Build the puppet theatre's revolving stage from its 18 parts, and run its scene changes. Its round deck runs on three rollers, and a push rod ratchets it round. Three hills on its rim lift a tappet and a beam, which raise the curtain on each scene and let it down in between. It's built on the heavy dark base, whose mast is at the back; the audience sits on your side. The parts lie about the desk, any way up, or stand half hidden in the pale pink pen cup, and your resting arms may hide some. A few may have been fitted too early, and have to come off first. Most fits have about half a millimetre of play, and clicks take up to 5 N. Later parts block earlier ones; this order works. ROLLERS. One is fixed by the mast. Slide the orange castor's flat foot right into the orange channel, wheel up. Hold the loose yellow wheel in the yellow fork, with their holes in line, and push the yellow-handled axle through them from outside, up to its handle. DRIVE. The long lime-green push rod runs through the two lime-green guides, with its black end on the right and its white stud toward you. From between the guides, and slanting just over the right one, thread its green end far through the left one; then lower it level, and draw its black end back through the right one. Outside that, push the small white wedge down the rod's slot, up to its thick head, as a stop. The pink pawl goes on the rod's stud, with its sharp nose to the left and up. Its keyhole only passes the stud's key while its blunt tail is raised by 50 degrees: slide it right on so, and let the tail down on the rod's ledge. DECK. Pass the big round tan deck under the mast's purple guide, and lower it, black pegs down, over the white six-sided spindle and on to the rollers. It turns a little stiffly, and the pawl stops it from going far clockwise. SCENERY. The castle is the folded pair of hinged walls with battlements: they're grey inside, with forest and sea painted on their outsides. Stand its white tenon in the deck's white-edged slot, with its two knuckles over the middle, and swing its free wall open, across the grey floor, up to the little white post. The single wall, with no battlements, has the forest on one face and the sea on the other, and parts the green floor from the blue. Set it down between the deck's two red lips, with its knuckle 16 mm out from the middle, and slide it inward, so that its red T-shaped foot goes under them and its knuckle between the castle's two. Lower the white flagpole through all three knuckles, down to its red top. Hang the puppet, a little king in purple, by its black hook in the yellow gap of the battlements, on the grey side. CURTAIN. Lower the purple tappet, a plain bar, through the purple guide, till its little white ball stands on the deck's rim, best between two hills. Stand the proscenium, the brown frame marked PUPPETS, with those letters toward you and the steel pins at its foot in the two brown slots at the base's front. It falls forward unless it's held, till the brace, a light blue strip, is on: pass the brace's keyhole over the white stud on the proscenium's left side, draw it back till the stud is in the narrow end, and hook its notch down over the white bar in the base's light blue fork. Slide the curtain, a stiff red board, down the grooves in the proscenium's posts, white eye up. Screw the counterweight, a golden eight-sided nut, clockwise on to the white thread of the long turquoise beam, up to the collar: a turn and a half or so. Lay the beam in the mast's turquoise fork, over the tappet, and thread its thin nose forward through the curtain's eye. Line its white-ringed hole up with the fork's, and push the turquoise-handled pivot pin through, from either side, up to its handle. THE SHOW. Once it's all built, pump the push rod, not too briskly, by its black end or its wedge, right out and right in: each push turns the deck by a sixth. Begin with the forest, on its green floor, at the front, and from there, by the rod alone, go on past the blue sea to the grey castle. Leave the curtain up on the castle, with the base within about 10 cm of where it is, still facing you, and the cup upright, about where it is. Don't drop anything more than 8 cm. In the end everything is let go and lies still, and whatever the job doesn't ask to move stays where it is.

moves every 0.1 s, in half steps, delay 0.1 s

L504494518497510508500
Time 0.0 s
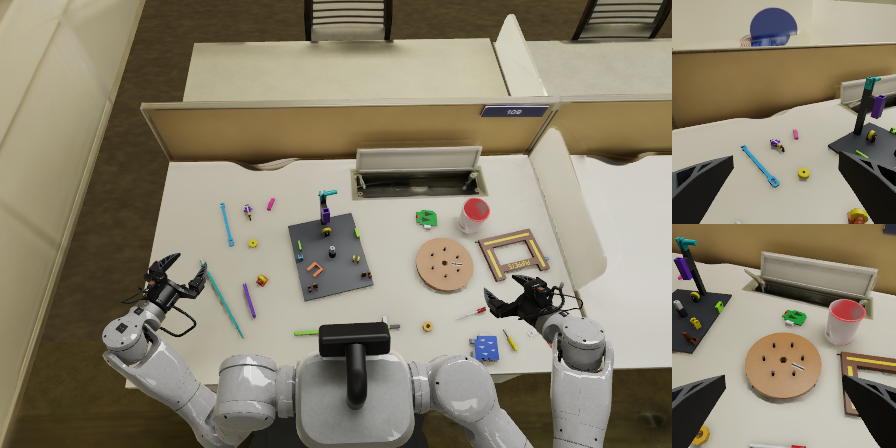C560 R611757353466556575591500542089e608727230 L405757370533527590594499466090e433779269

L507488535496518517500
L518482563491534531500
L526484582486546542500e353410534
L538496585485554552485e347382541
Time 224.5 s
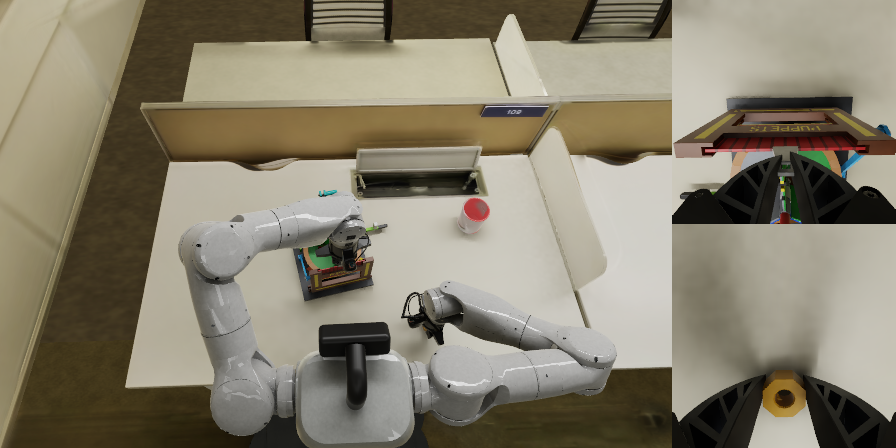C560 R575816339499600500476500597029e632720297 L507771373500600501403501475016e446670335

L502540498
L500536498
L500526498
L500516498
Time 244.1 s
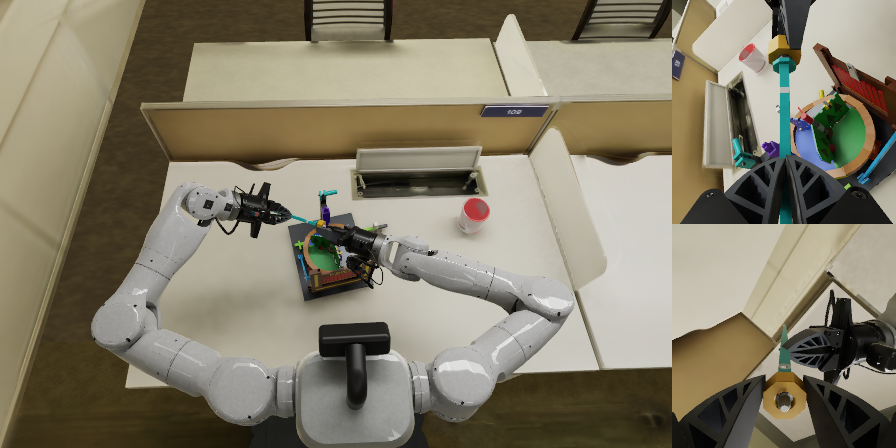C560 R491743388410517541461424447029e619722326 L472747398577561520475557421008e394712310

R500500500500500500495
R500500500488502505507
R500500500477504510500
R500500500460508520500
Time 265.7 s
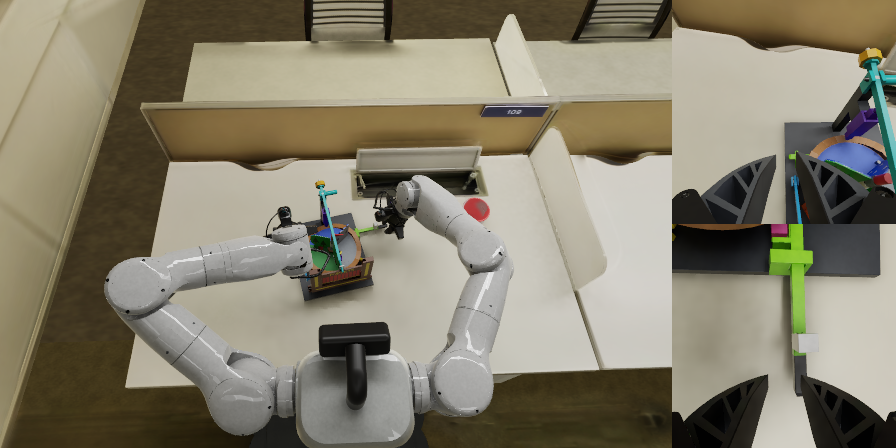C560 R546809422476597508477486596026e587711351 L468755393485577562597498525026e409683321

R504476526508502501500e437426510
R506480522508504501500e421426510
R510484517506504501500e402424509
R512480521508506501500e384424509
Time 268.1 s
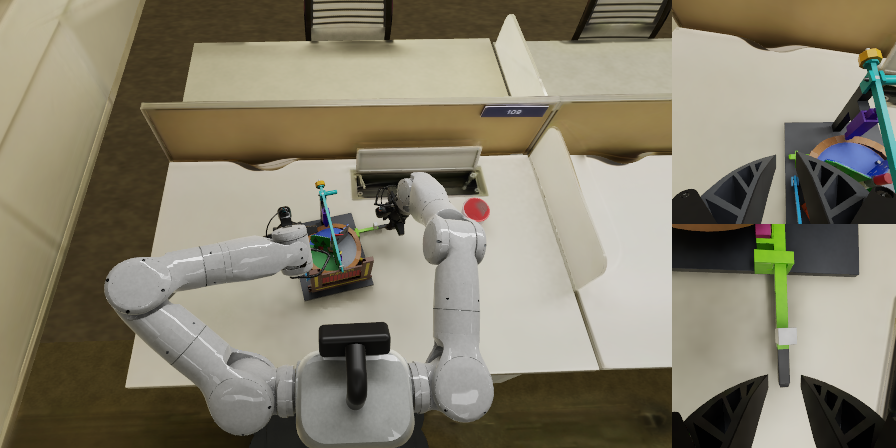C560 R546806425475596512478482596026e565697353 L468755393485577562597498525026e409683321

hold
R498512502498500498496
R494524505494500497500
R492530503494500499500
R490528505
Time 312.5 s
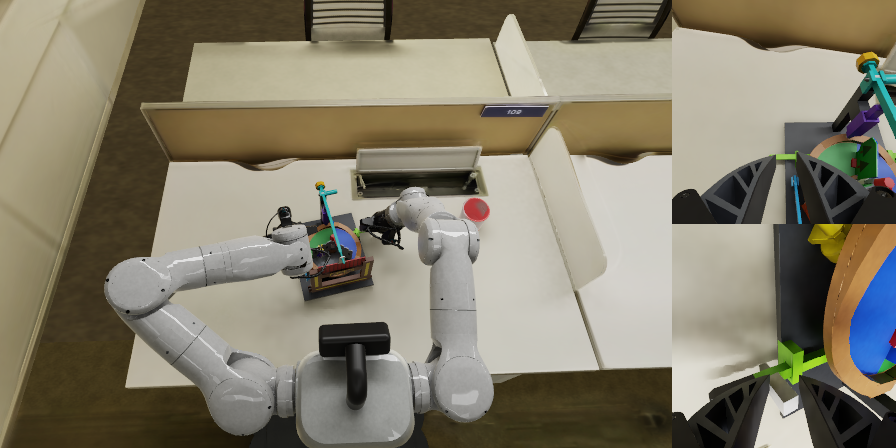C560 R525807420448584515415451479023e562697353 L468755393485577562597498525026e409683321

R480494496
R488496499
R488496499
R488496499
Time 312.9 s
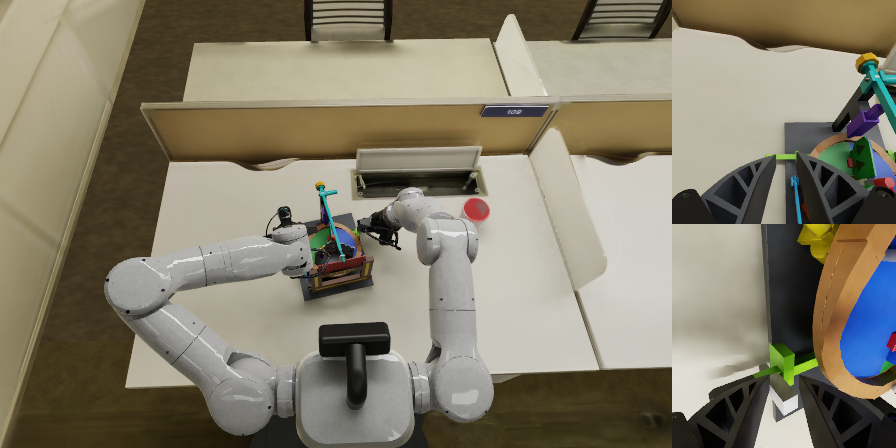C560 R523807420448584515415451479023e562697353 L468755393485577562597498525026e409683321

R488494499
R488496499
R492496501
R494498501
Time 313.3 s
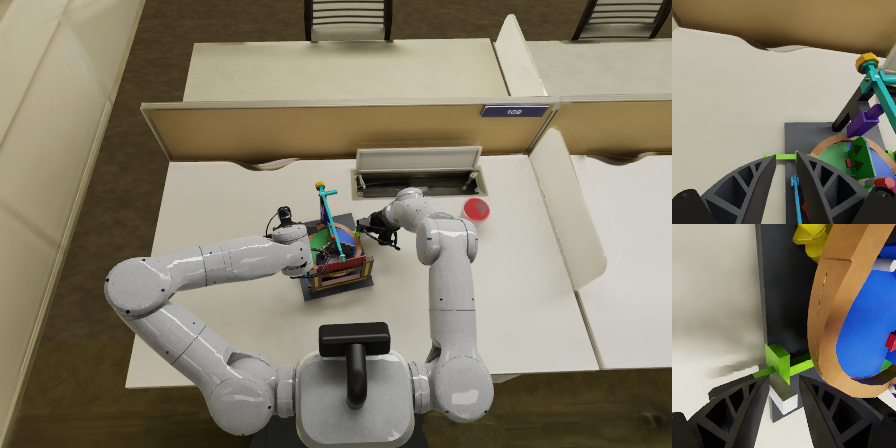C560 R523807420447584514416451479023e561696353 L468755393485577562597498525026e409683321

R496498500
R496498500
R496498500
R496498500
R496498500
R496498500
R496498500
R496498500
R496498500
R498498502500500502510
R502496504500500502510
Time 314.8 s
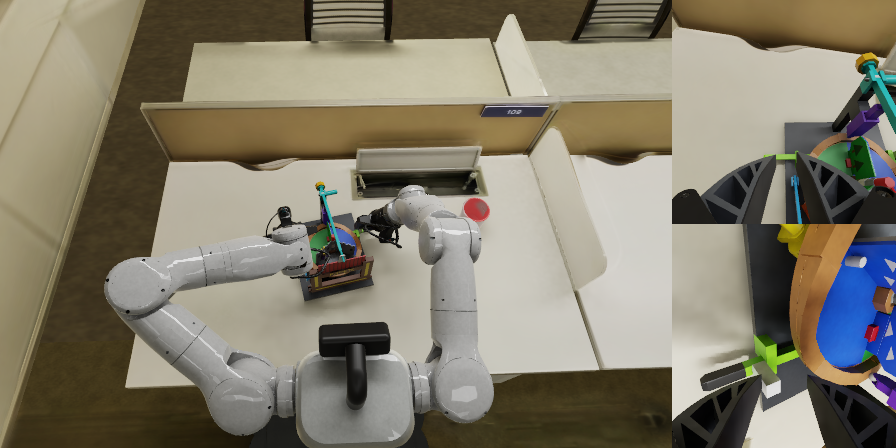C560 R524800419444582514418448478038e564691351 L468755393485577562597498525026e409683321

R570442493500502496509
R567442491500502496506
R558456492500502496506
R546470496
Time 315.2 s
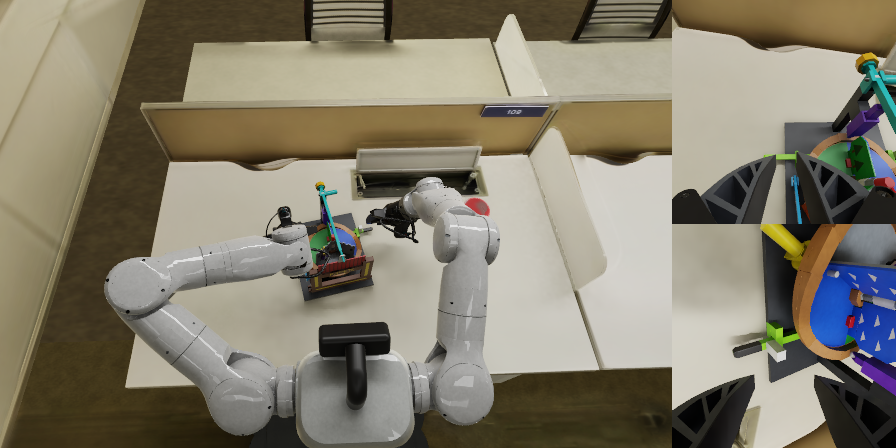C560 R534787418445582515417448477047e568683348 L468755393485577562597498525026e409683321

R532490495
R522502498
R516508496
R516506496
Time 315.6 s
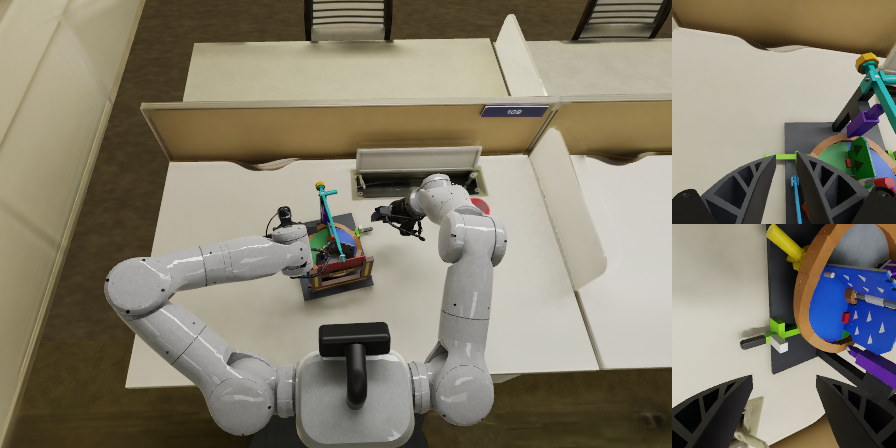C560 R536785418445582515417448477049e569681347 L468755393485577562597498525026e409683321

R516506496
R516506498
R512504499
R508504499
R504502500
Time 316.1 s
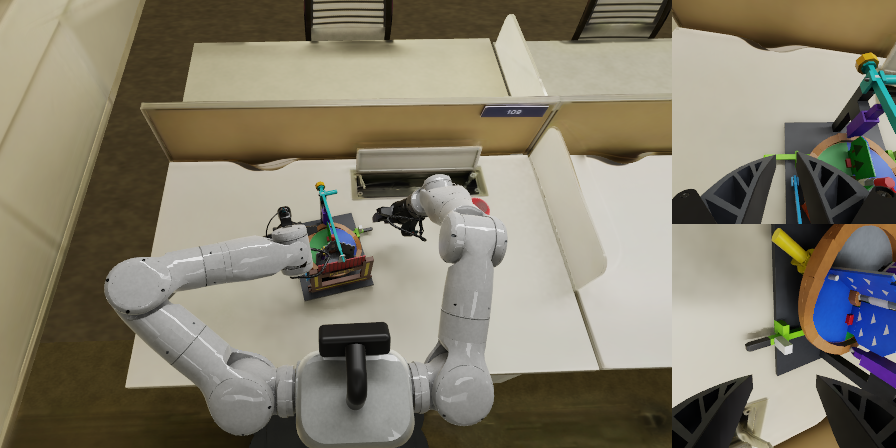C560 R537786417446583515417449478049e570681347 L468755393485577562597498525026e409683321

hold
hold
hold
hold
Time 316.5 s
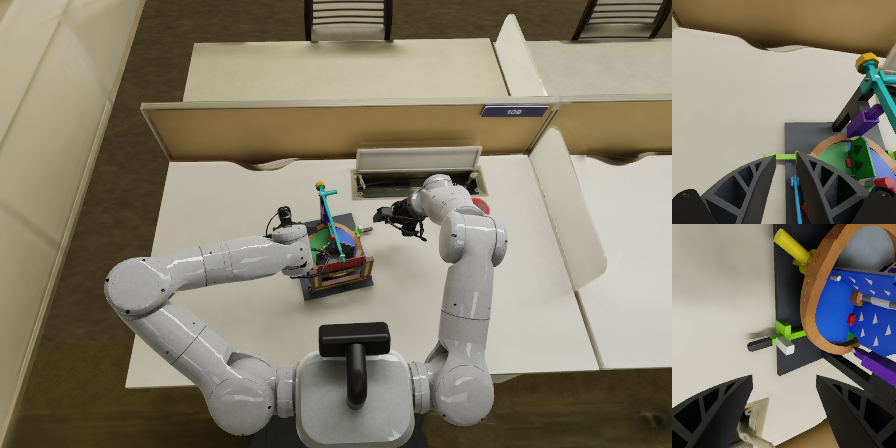C560 R537786417446583515417449478049e570681347 L468755393485577562597498525026e409683321

hold
hold
hold
hold
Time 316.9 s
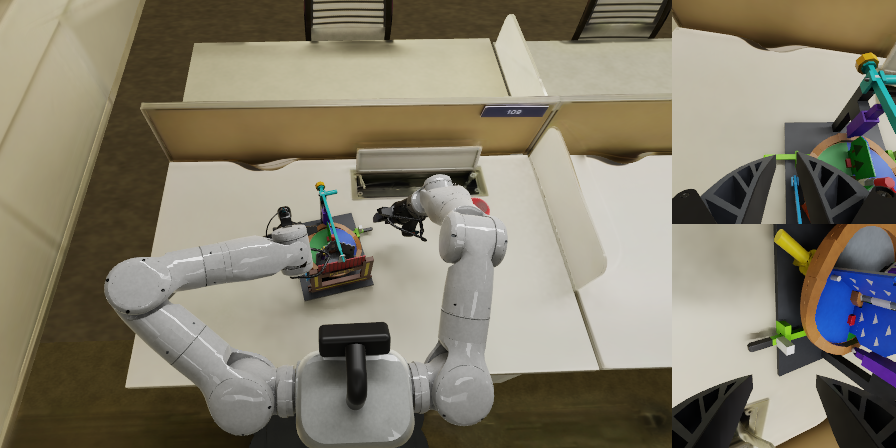C560 R537786417446583515417450478049e570681347 L468755393485577562597498525026e409683321

hold
hold
hold
hold
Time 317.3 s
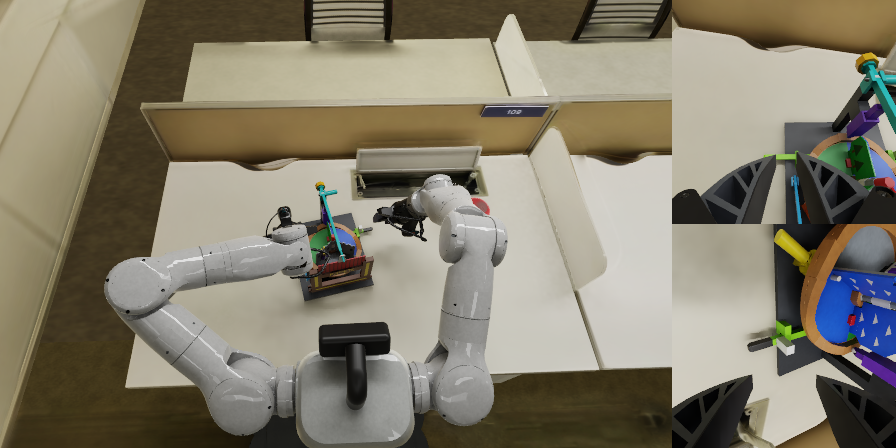C560 R537786417446583515417450478049e570681347 L468755393485577562597498525026e409683321

done
